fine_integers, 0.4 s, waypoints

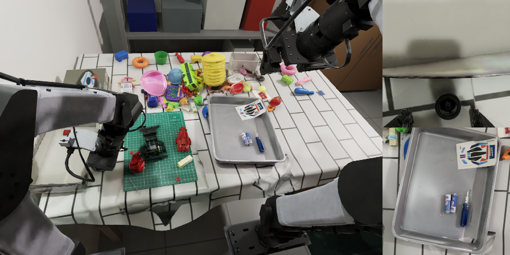R 280 -278 322, 48 -1 -88, -1 -100 1, 94. L 262 188 49, 9 43 -90, 98 -20 0, 42. Camera -67 27 578, 61 -18 -77, -20 -98 7
28018,-27837,32193,30317,-72,7803,9400,26249,18769,4899,-21755,-17844,-5015,4185

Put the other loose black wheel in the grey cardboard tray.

28014,-27835,32199,30317,-77,7806,9400,26917,18554,1882,-21681,-18085,-5094,4218
